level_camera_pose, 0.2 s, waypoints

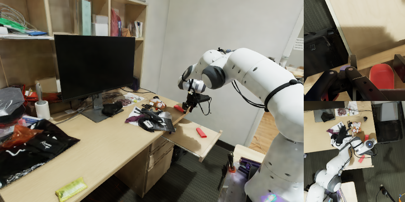R 343 588 1147, -4 99 10, -84 2 -54, 55. Camera 603, 4 42 91, 99 -11 0
R586647537496599510416502446055

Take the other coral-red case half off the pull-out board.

R594646518491598519412501453055
